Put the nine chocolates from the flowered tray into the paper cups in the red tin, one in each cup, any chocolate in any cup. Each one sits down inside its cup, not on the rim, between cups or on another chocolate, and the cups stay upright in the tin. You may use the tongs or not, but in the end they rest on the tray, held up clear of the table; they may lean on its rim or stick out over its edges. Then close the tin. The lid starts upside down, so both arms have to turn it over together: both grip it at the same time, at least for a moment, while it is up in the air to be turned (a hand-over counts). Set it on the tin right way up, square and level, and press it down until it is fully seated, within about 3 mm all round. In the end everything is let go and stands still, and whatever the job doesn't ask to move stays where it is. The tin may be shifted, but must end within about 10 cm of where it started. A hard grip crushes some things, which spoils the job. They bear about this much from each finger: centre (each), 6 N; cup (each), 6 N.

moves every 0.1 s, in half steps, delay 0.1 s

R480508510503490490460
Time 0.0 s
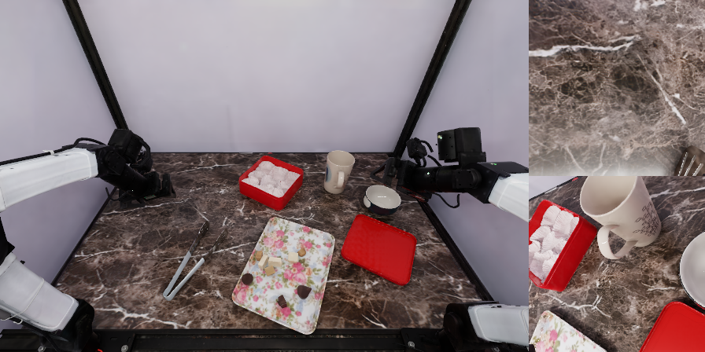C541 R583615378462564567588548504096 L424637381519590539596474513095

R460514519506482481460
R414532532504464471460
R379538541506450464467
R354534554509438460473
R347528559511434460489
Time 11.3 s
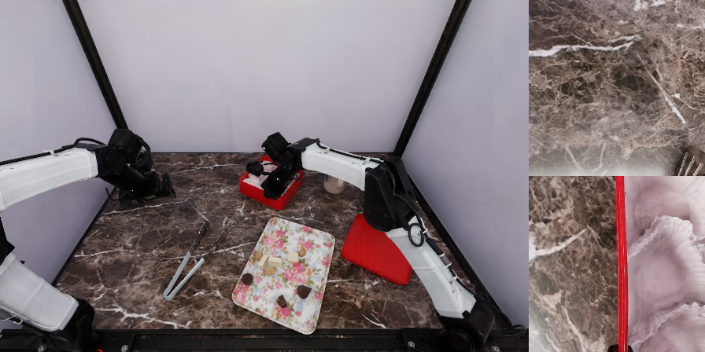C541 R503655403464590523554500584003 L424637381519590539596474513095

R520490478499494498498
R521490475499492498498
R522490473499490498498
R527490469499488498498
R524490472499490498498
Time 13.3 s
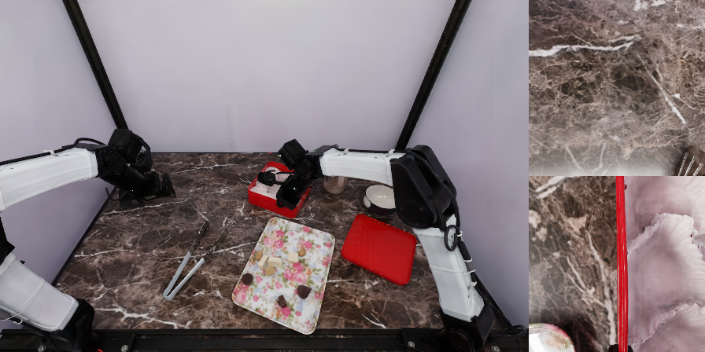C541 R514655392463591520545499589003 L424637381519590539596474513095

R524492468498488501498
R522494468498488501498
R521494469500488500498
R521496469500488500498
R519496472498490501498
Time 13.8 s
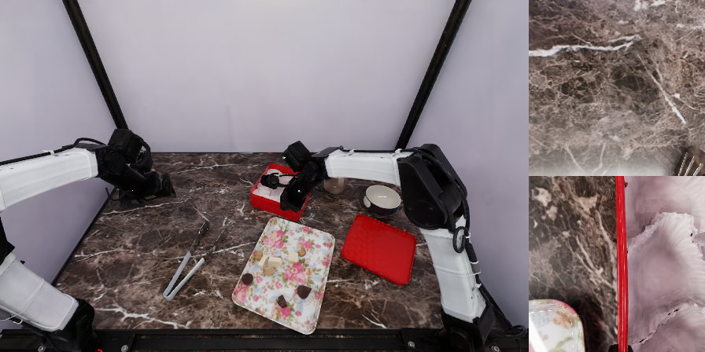C541 R516655389462591519542499591003 L424637381519590539596474513095

R519498472498490501498
R519502472498492501498
R517504472498492501498
R515502477498494501498
R512502481498494501498
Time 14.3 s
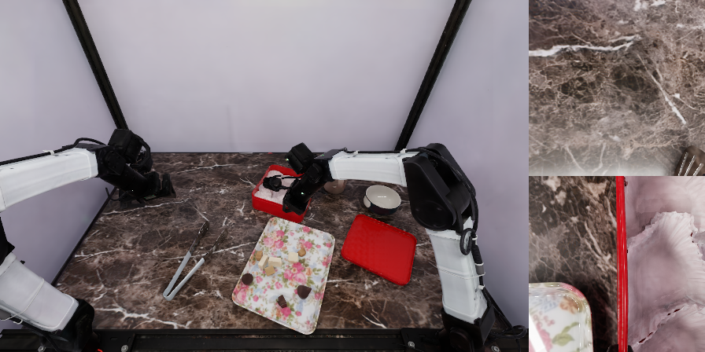C541 R518655387462591519541498591003 L424637381519590539596474513095

R511502483498494501498
R511502483498494501498
R510502481498494501498
R509502484496494501498
R508502486
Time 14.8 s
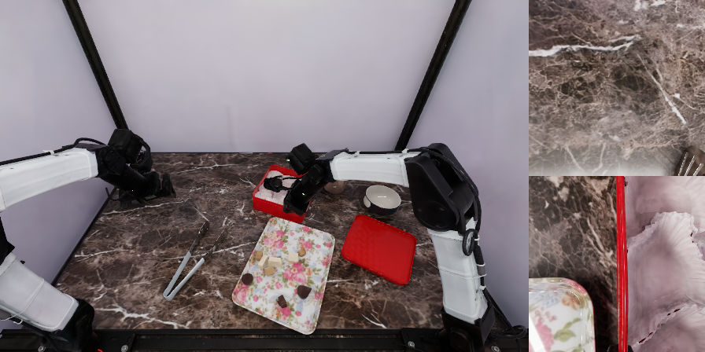C541 R518655386462590519540498592003 L424637381519590539596474513095

R507502489
R503502490
R502502493
R500502494
R500502496
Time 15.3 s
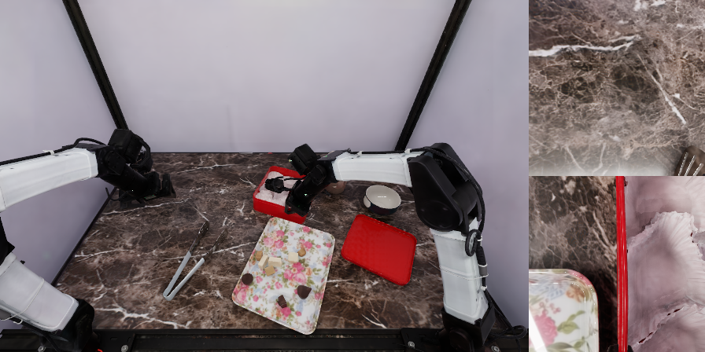C541 R519655385461590517538499593003 L424637381519590539596474513095

R500502496
R499502496
R499502496
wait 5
R501502497499502498524
R502502499499502498524
R502502499499502498520
R500498504
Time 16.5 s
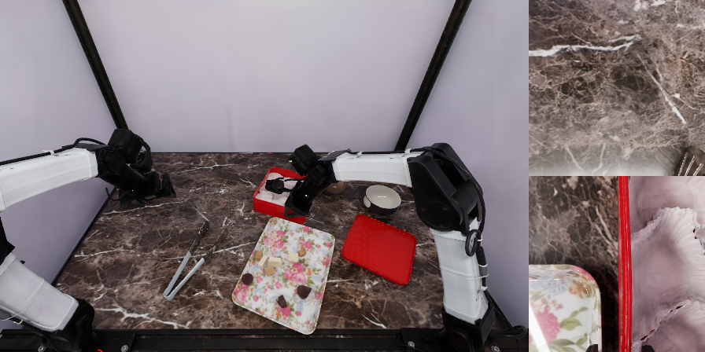C541 R520655384461591516538500593025 L424637381519590539596474513095

R498498505
R498498507
R498498507
R504472499499500498500
R509446490496498495500
R510414475499482498500
R505386462508466504500
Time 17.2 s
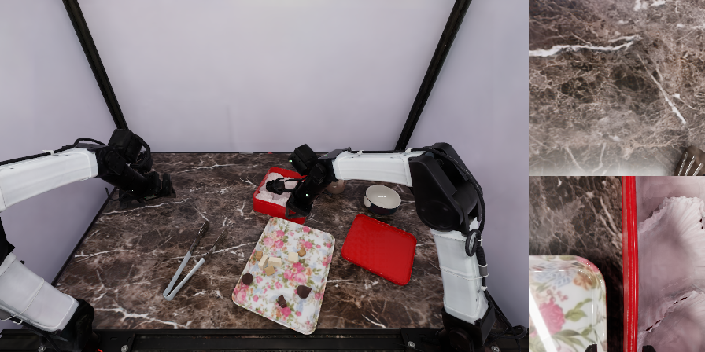C541 R521654383463592514538501593026 L424637381519590539596474513095

R516406441511436507500
R524434425513410506500
R537488403507398502500
R552538381500394496500
R556556381495406493500
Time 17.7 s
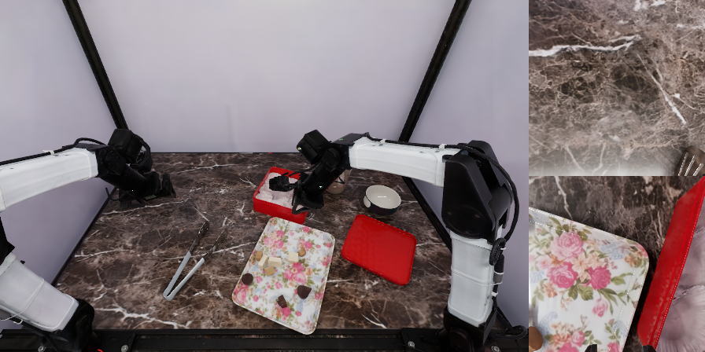C541 R524642373458591504501496600026 L424637381519590539596474513095

R548546395497416497500
R530522425499436503500
R520510444500452504500
R510500462500468506500
R506496475498480505500
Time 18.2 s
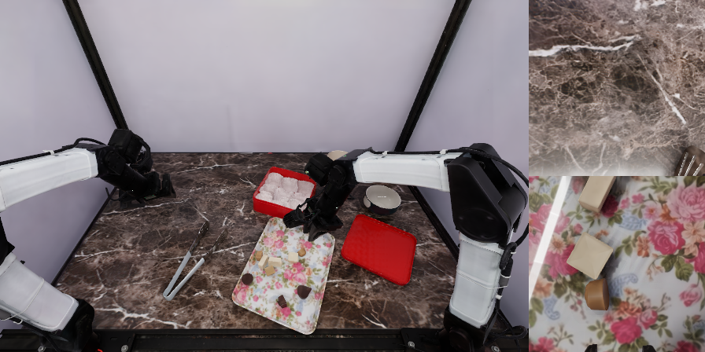C541 R532651358465593486462500593026 L424637381519590539596474513095

R504492482498488505500
R501492485498490505500
R501492485497492503500
R501492485497494503500
R501494487497496503500
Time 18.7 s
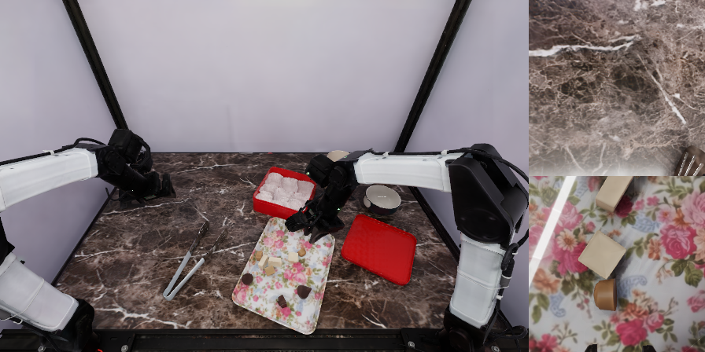C541 R533651357465592484457499590026 L424637381519590539596474513095

R501496491
R502498493
hold
hold
hold
